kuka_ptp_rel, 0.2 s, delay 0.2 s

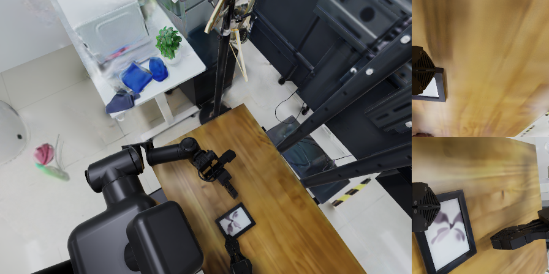R joints 57 -50 -17 -145 -9 22 50, 206 -150 34, 14 70 -70, 98 -21 -1, 0. L joints 3 23 -13 -116 125 53 62, 324 -9 30, 15 -71 -68, 14 -67 73, 0. Camera 178 8 1012, 17 29 -94, 87 -50 0

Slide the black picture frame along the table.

R: PTP_REL {A1 0.07, A2 -0.04, A3 -0.11, A4 0.05, A5 -0.09, A6 -0.13, A7 0.00}
L: PTP_REL {A1 0.09, A2 0.00, A3 0.08, A4 -0.09, A5 0.00, A6 0.00, A7 0.00}
